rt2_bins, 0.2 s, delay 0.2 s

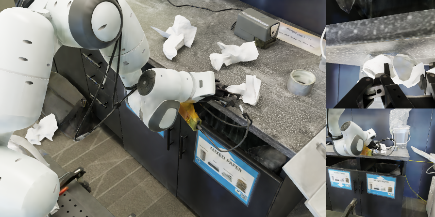R 705 -53 38, 84 -28 -47, 32 95 0, 40. Camera -28 -452 752, 51 50 -70, 70 -72 0

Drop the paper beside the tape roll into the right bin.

0 128 128 128 128 127 128 255
